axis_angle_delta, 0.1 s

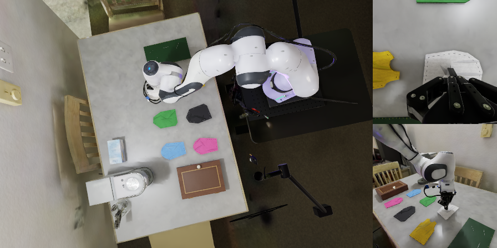R 643 -148 28, 0 2 -100, 100 -7 0, 1. Camera 574 223 1414, -2 -10 -99, -97 23 0

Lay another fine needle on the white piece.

position: 0.6 -0.5 -0.6; rotation: -0.40 0.12 -0.91 1.8; gripper: 0.0
